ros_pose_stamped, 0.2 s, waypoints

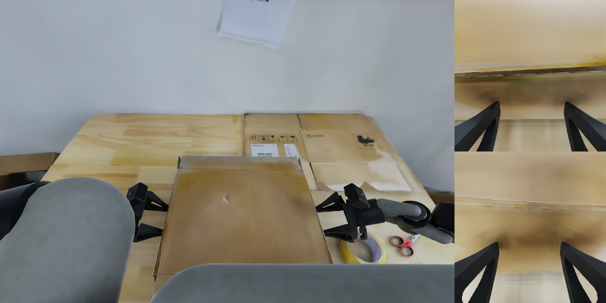R 330 -181 101, 2 89 -45, 100 -2 0, 60. L 329 207 101, 1 -90 -43, -100 -1 0, 60. Base. Camera 66 62 632, 69 -1 -72, 0 -100 1
right_pose: {position: {x: 0.3303, y: -0.1807, z: 0.1009}, orientation: {x: -0.609, y: -0.595, z: -0.374, w: 0.369}}
right_gripper: {position: 0.0595}
left_pose: {position: {x: 0.3289, y: 0.2069, z: 0.1014}, orientation: {x: 0.602, y: -0.595, z: 0.379, w: 0.373}}
left_gripper: {position: 0.0598}
base: {forward: 0.0000, left: 0.0000, turn_left: 0.000}

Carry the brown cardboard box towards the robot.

right_pose: {position: {x: 0.3304, y: -0.1806, z: 0.1010}, orientation: {x: -0.608, y: -0.595, z: -0.374, w: 0.369}}
right_gripper: {position: 0.0601}
left_pose: {position: {x: 0.3275, y: 0.2046, z: 0.1018}, orientation: {x: 0.599, y: -0.597, z: 0.380, w: 0.375}}
left_gripper: {position: 0.0596}
base: {forward: -0.0071, left: 0.0067, turn_left: -0.010}
